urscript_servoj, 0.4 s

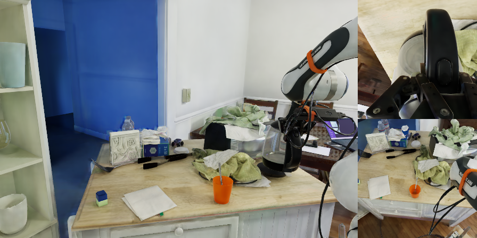R joints -43 -19 -19 -147 -7 148 1, 243 -437 222, 18 -26 -95, 84 54 1, 40. Camera 118 556 507, 54 -81 -23, -83 -56 2
servoj([-0.7448, -0.3269, -0.3391, -2.5689, -0.1177, 2.5846, 0.0260])
rq_move(140)

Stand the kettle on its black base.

servoj([-0.7015, -0.1216, -0.3905, -2.4062, -0.0050, 2.6212, -0.0778])
rq_move(254)
